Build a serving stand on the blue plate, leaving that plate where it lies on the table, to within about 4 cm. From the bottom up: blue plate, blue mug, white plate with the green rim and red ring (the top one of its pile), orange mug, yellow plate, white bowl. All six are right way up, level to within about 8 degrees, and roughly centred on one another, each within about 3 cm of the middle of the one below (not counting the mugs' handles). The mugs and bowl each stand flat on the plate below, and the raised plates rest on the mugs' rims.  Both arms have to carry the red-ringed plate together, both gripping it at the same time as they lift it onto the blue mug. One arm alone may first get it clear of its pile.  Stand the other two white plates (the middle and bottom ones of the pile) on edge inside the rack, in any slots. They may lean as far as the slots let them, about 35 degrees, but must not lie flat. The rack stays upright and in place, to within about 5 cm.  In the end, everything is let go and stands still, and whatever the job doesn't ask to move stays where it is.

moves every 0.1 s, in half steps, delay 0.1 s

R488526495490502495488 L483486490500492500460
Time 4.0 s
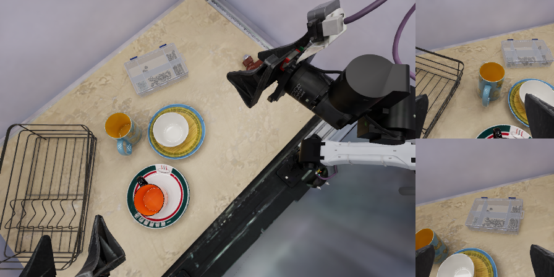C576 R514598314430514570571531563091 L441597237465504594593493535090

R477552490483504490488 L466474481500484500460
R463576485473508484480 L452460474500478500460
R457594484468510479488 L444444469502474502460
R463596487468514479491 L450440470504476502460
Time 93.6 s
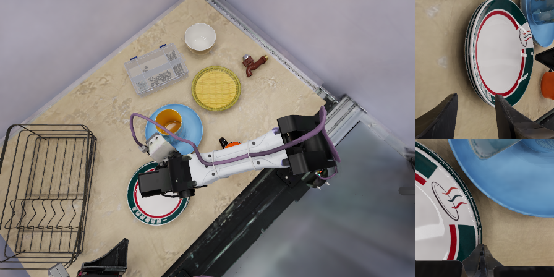C576 R478684269477591535575494566000 L437665219494550586549426546036

R478462498494502520500
R478462498496504520500
R478462498496504520500
R478464498496504520500
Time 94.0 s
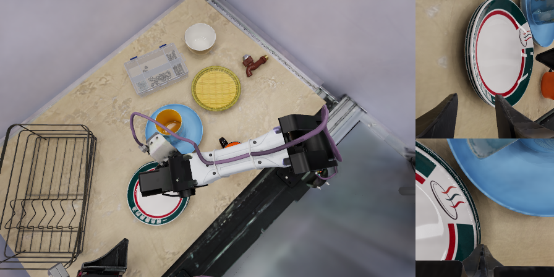C576 R478683269476591534575494566000 L437665219494550586549426546036

R480474498497504516500
R484490501497502510500
R490504501
R496508500
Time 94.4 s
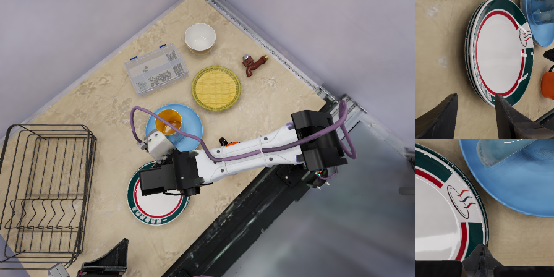C576 R475678269469589533575501566000 L437665219494550586549426546036

R500508498
R502508498
R502508498
R502508498
R502508498
R502508498
R502508498
R502506498
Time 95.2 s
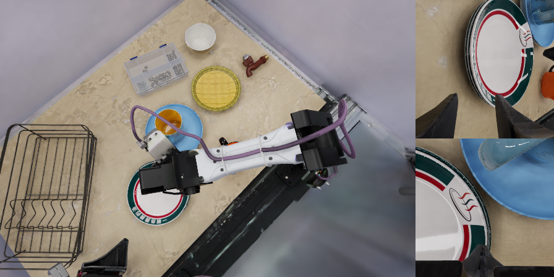C576 R474679269469589533576502565000 L437665219494550586549426546036

R502504498
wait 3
R504508504
R507516509
R505516508
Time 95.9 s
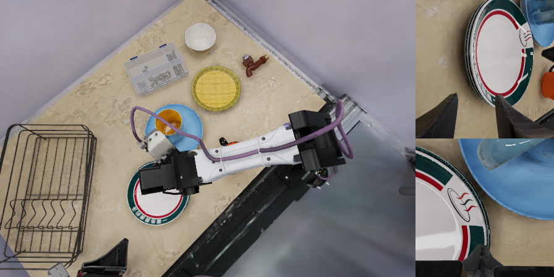C576 R475680269470589533576501565000 L437665219494550586549426546036

R501516506
R492510503
R492512503
R492514503
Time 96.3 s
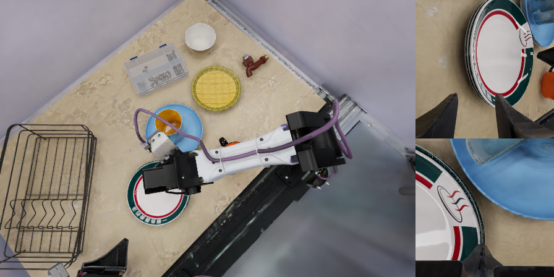C576 R476683269471590533576500565000 L437665219494550586549426546036

R492516503
R494518503
R494514503
R496510504
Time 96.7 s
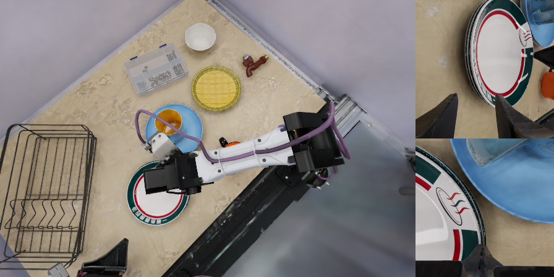C576 R476685269470590533576501565000 L437665219494550586549426546036

R496510504
R496508504
R497508506
R497508506
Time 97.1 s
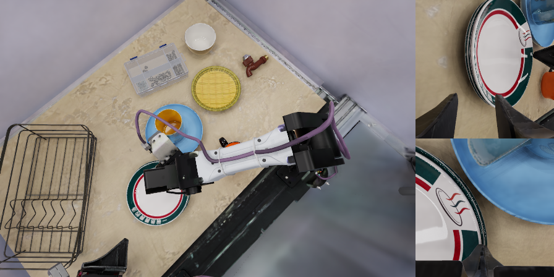C576 R475685269470589533576501565000 L437665219494550586549426546036

R498508504
R500508504
R502506502
R504506502
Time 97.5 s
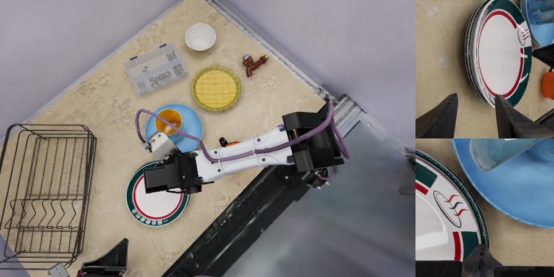C576 R475685269469589533576503565000 L437665219494550586549426546036

R504506502
R506506501
R506506501
R506504501
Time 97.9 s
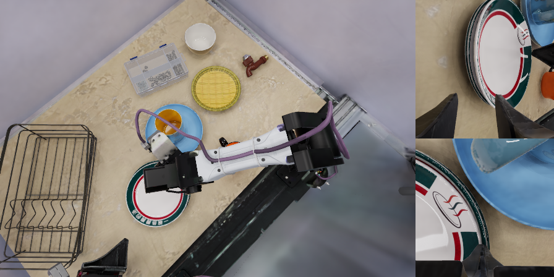C576 R474685269468589533576503565000 L437665219494550586549426546036

R506504501
R506504501
R506504501
R506504501
R502506498
R498506496
R495506492
R491504489
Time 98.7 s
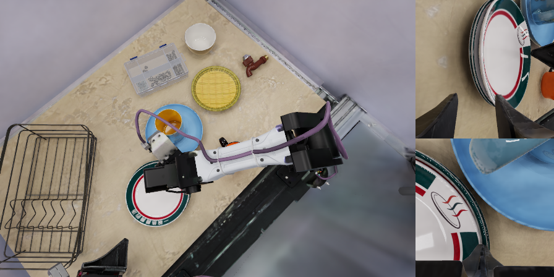C576 R475686270469589533576502565000 L437665219494550586549426546036

R487500485
R482494480
R480486480497500506500
R479484484497502508500
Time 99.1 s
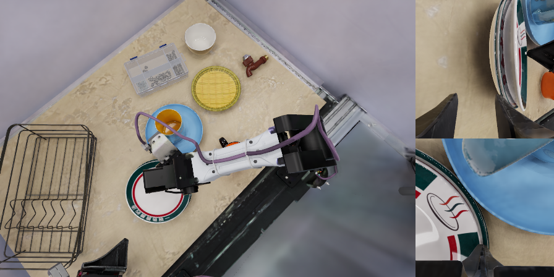C576 R475689270472590535576498565000 L437665219494550586549426546036

R479484484495502508500
R479484484495502508500
R479484484497502508500
R479484484495502508500
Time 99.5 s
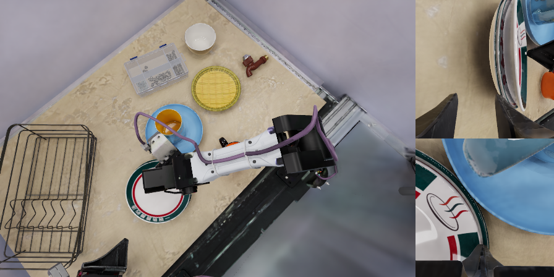C576 R475689270473590535576498565000 L437665219494550586549426546036

R481484484497500510500
R481484484497500510500
R485488487497500508500
R487490489497500508500
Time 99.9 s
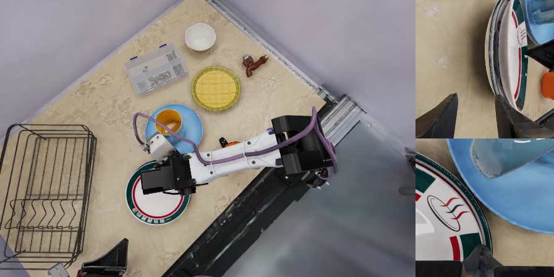C576 R474688270473590535576498564000 L437665219494550586549426546036

R491492491497498506500
hold
R506500504
R506500504
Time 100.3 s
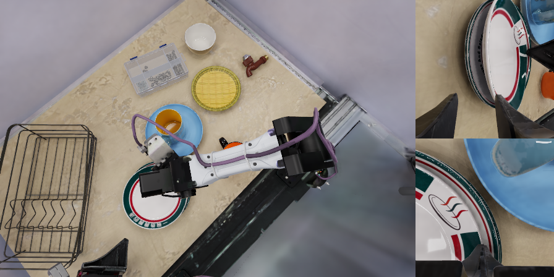C576 R472687268469589534576502564000 L437665219494550586549426546036

R506500504
R506500504
R506500503
R506500503
R506500503
R506500504
R506500503
R506500503
